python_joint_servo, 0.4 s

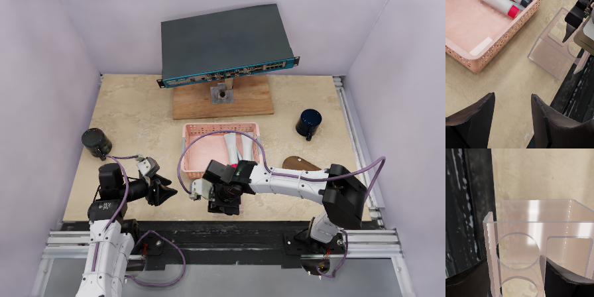R joints 66 94 65 -46 -8 -22, 113 -13 75, -5 29 -96, 100 0 -5, 51. L joints 5 26 19 -31 59 19, 159 176 133, 46 -82 -33, -79 -55 26, 42. Camera -160 17 970, 48 -1 -88, 0 -100 1
right.servo_j([1.155, 1.633, 1.132, -0.802, -0.144, -0.391])
right.gripper.move(0.051)
left.servo_j([0.094, 0.461, 0.331, -0.540, 1.032, 0.329])
left.gripper.move(0.042)

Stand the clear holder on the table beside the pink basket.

right.servo_j([1.166, 1.651, 1.105, -0.710, -0.118, -0.375])
right.gripper.move(0.035)
left.servo_j([0.094, 0.461, 0.331, -0.540, 1.032, 0.331])
